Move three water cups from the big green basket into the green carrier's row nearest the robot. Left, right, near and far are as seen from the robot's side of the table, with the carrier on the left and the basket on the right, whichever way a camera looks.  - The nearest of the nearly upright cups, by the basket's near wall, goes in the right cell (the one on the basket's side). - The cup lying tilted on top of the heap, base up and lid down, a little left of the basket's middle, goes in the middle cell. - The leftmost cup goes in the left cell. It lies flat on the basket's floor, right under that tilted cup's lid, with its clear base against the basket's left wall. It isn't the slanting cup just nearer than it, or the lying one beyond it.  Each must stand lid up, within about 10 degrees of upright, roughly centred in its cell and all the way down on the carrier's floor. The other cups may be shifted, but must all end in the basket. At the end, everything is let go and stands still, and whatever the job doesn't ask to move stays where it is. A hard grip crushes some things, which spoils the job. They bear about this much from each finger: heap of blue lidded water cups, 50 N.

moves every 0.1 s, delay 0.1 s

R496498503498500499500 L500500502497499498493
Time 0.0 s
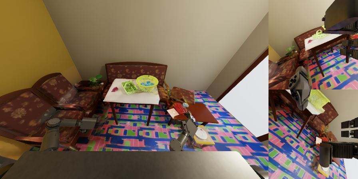C539 R609669344479567571403492478124e607634239 L407671350470543585595506531129e390630260 E500539

R492495507495500498500 L498499505494497496492
R490494508494499499500 L498499506493497496500
R494496506497500500500 L498498504496498498500
R494497506497500499493 L497498505496498497500
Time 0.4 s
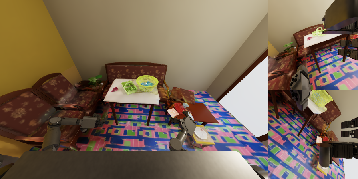C539 R607667346479572566403494477124e607634240 L407672351469552580594504533119e390628263 E500539

R492495507495500498493 L498499505494498496500
R490494508495500499505 L498498506493497496500
R494496506497500500500 L497498505496498497500
R494496506496500499500 L497498505496498497494
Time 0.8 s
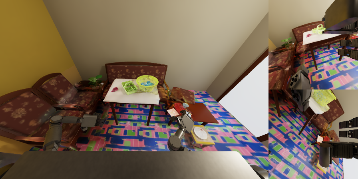C539 R603666348480576562403495476115e605634242 L408672352471561574593501536119e390627268 E500539

R492495507495500498500 L497499505493497496494
R489493509495500499500 L498499506493497496500
R493496506496500499500 L498498505496498498500
R493496506497500499493 L497498505496498497500
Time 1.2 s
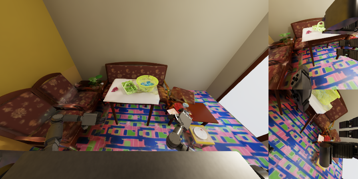C539 R600664351482580557403496475115e603634245 L409673354472569567592499539112e389624272 E500539

R492495507495500499493 L497499506494497496500
R490494508495500499500 L497499507493497496500
R493496506497500500500 L497498505496498497500
R493496506496500499500 L497498505496498497495
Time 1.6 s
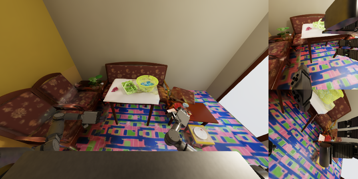C539 R596662354483584552403496474106e601634248 L409673355475577559591498542112e388622276 E500539

R492495507494500498500 L497499505494497496495
R490493509495499499500 L497498507493497496500
R493496506497500500500 L497498505496498498500
R494496505496500499494 L497498505496497498500
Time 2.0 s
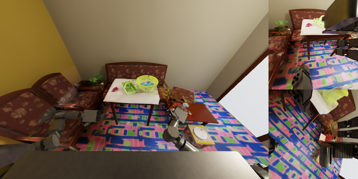C539 R593660357484587546404497473106e598633251 L410673356478583551590496544106e387618281 E500539

R491495507495500499494 L497500505494497496500
R490494508495500499500 L497499507493497495500
R493496506496500499500 L496498506495497497500
R493496506496500499500 L496498506496498498494
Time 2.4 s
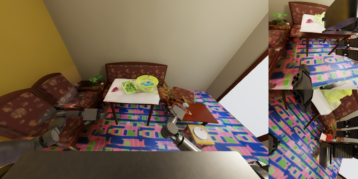C539 R590658359486590541404497473099e595632255 L410674357482589543588495548106e384614285 E500539

R491495507495499499500 L497499505494497497494
R489493508495499499500 L497498507493496496500
R493496506497500499500 L497498506496498497500
R493496506496500499494 L496497506496498497500
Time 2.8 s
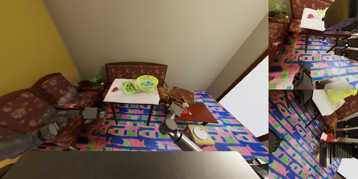C539 R586656362487593535404498471099e592631259 L411675358485593533586495551099e381608291 E500539

R491495507495500499494 L496499506493497496500
R489493508495499499500 L496497508493497496500
R492498505496500500500 L496500506496498497500
R492498506496500500500 L497501505496497497495
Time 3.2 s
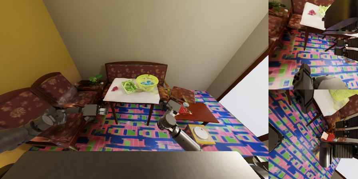C538 R578649362490595529404499471092e583629261 L406670358490596525584495553099e372598295 E500539

R491495507495499499500 L497500506494497496495
R489495508495499499500 L497502507493497496500
R492497506497500500500 L496501506496497497500
R492498506497500500494 L496501506496497497500
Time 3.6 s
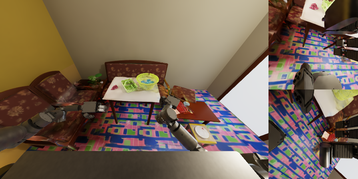C539 R576641369492597522405499469092e581626271 L408664363494599515582496557094e373595300 E500539

R490496507495499498494 L497500506494497496500
R488495508495499499500 L497501507494497495500
R492497505496500500500 L497500505496498497500
R492498505496500500500 L497500505496498498494
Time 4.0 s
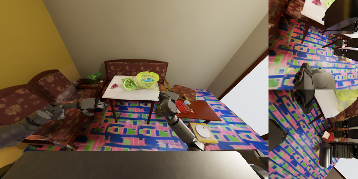C539 R576632370493598517405499468084e581622275 L412658361500600505580497560094e376593299 E500539

R491496506495499499500 L497500505494497496494
R490496507496499499500 L496501506495497496500
R491497506496499499500 L496501506496497497500
R491497505496499500494 L497500506496497497500
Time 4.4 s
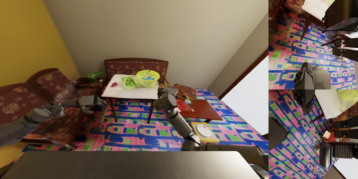C539 R573621374495599512406500467084e576614283 L411649364505600497578498563086e375588301 E500539

R492496504496500500494 L497500505496498497500
R493498504497500500500 L497501504496498498500
R493498504497499499500e501494514 L497501504497498498500
R494497503497499499500e502496516 L497499504497498498500
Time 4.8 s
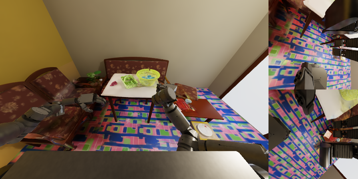C539 R568615373496600507406499467077e571608284 L409645363509599490576499565086e372587300 E500539

R495498503 L497501504497498499500
R496499502498500500500 L497500503
R496499501497500500500 L496499503499499498495
R496498501 L496499503498499498495
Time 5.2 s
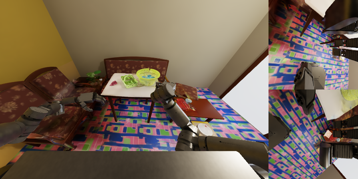C539 R567613375498600504406499466077e571605288 L409643363511598487575500566086e372586300 E500539

R495499501498499500500e503495510 L497501504498499499500
R496499501e504495512 L497499504498498499500
R498500501498500499500 L496500503
R497499501 L496499503499499499500
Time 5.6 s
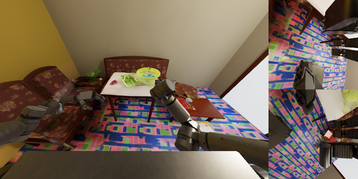C539 R566611382498600502406499465077e572603298 L411643370514598484575501567081e373588307 E500539

R497498501 L497500502
R496500500498500500500e502492504 L497500503500498500500
R497499500e503492506 L496499503499498500500
R497498500 L496499502
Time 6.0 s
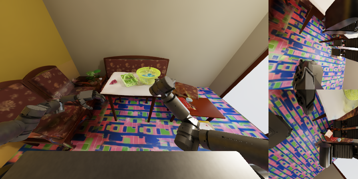C540 R563610374499600500405499467077e568601292 L409642365515597482576501565081e369588303 E500539

R497499500498499500500 L498499502499499499500
R497499500
R497499500 L500500501498499499500
R497499500 L500501501497499498500
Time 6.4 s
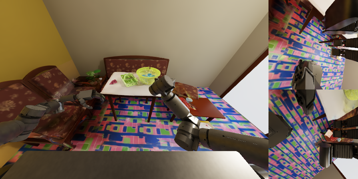C540 R563609375499600499405499467077e568599294 L408641366516597481575501567081e369588303 E500539

R496499501498500500500e502494508
R496500501e503491508
R498499500
hold
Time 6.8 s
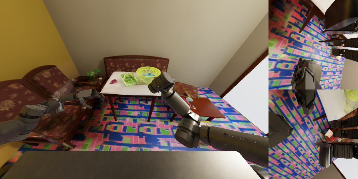C539 R565605377499600498406499466077e572593298 L411638366517596480573501568081e372585302 E500539

Le496497499
R499500498 Le496497499
R499500498
hold
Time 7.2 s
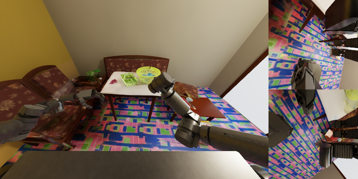C539 R565605377499600498406499466077e572593298 L411637366518596479573501568081e372584302 E500539

hold
hold
hold
hold
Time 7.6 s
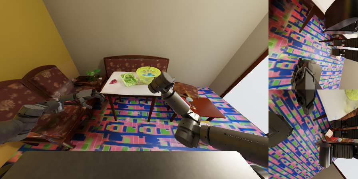C539 R564605377499600497406498466077e572593298 L411637366518596479573501568081e372584302 E500539

L499502501499499500500e502502500
L495504503497497502500e503502501
L489507507494495505500e505503501
L484508510493493508500e508504502
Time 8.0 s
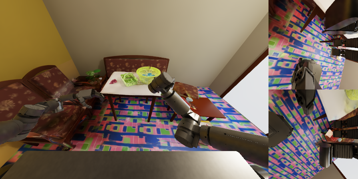C539 R564605377499600497406498466077e572593298 L409638367516596476571505570081e372584302 E500539

L482506514493492509500e510505501
L484502517494491509500e508504501
L485494521495490510500e511507500
L491485524497490509500e513508499
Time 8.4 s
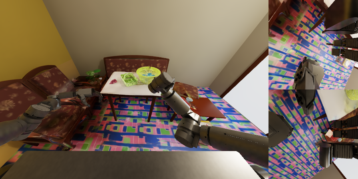C539 R564605377499600497406498466077e572593298 L402640373507594467560522577081e377586303 E500539

L502475525500492508500e513508499
L515465525503494506500e514508499
L530457521505497503500e514508499
L545451513506500501500e514508498
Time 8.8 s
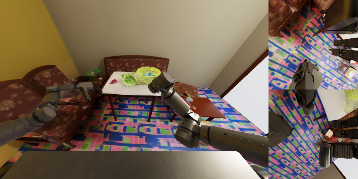C539 R564605377499600497406498466077e572593298 L404628383502595467548528583081e382590303 E500539

L558448503507504498500e513508497
L569449491507508496500e512507497
L575452478506511495500e510507497
L575457467504513494500e509506497
